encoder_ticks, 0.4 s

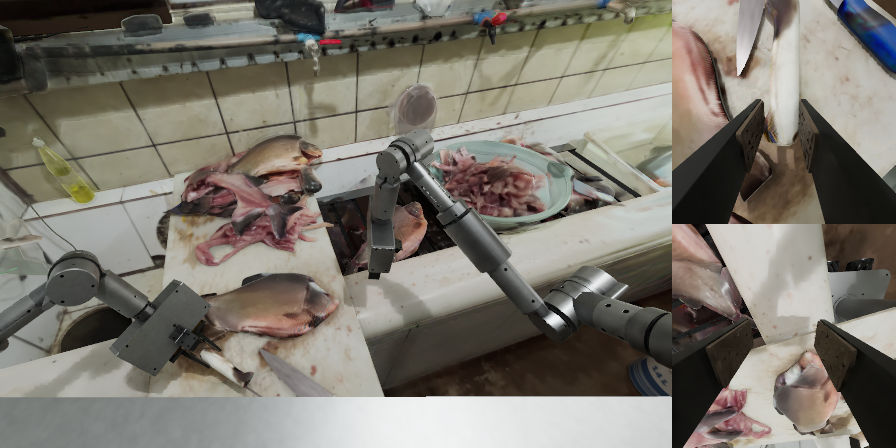R joints 143 -103 -102 -77 26 117 138, 482 -93 127, 0 0 -100, -100 5 0, 54. L joints 91 85 -68 -118 -51 87 74, 290 268 72, -17 -46 -87, -88 46 -7, 27. Torso joints 369. Base. Camera 86 0 716, 67 0 -75, 0 -100 0
3679,876,892,1169,2339,3376,3613,54,3083,3010,1279,701,1466,3043,2887,27,369,0,0,2048

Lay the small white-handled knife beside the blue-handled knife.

3679,876,892,1169,2339,3376,3613,54,3091,3026,1311,764,1490,2998,2935,20,369,0,0,2048
